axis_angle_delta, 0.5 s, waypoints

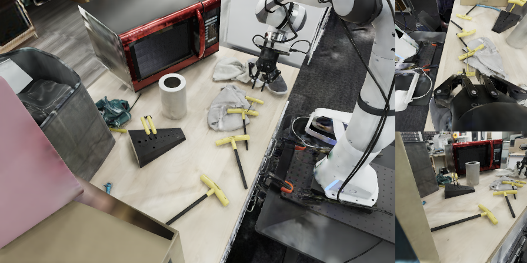R 376 -194 64, -1 73 -69, 100 1 -1, 31. Camera 246 659 824, 26 -56 -79, -90 -43 0

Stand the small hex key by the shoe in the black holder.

position: 0.0 3.3 -3.4; rotation: -0.51 -0.34 -0.79 2.2; gripper: 3.0
